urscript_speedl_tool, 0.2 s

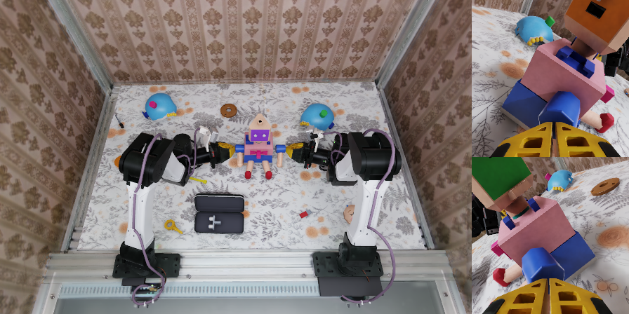R 164 897 533, -94 9 33, 33 50 80, 0. L -38 895 537, 95 11 29, 31 -49 -82, 0. Camera 958, -2 87 49, 100 3 0

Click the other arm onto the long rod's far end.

speedl(in_tool([-0.002, -0.003, 0.011, 0.00, 0.00, 0.00]), a=5) # right
rq_move(255) # right
speedl(in_tool([0.000, 0.000, 0.000, 0.00, 0.00, 0.00]), a=5) # left
rq_move(255) # left
